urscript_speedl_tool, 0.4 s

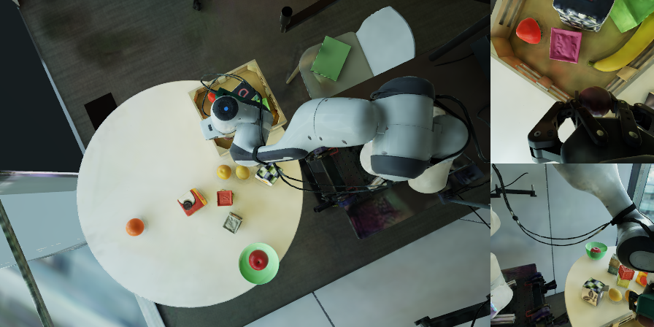R -64 1159 188, -3 100 -1, 91 2 -41, 51. Camera 1250, 0 100 6, 100 0 0

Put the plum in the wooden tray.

speedl(in_tool([0.001, -0.007, 0.102, 0.00, 0.01, 0.11]), a=5)
rq_move(222)
